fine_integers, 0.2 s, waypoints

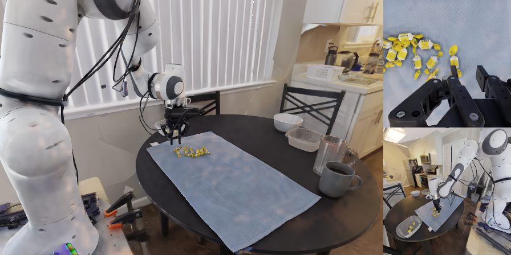R 472 258 76, -4 -2 -100, -96 29 4, 31. Camera 58 -499 528, 51 76 -40, 83 -55 0
47239,25791,7598,18506,-24834,-186,3114

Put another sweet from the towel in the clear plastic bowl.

47721,25637,5726,19725,-24355,49,3117
